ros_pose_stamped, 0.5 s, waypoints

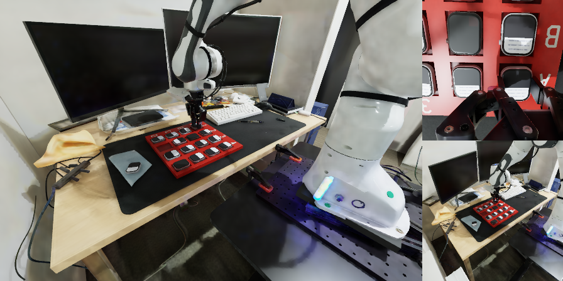R 549 33 31, -1 0 -100, 99 -11 0, 41. Camera -3 475 368, 61 -60 -52, -70 -72 1
pose: {position: {x: 0.5491, y: 0.0333, z: 0.0311}, orientation: {x: -0.746, y: -0.666, z: 0.003, w: 0.000}}
gripper: {position: 0.0408}

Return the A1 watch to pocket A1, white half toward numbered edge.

pose: {position: {x: 0.5488, y: 0.0332, z: 0.0256}, orientation: {x: -0.746, y: -0.666, z: 0.002, w: 0.001}}
gripper: {position: 0.0282}
